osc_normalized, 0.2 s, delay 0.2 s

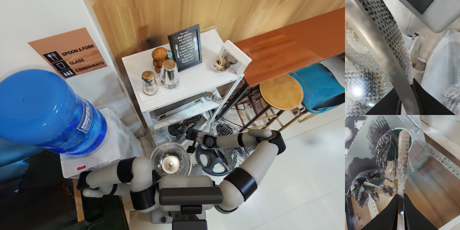R 333 -59 -395, 44 38 -82, 9 88 46, 7. L 94 155 -544, 35 -20 -91, -53 76 -37, 11. Camera 36 56 680, 36 -2 -93, -3 -100 1

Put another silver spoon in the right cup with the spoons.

[-0.105, 0.058, -0.023, 0.054, 0.252, 0.146, 1.00, 0.000, 0.000, 0.000, 0.000, 0.000, 0.000, 1.00]
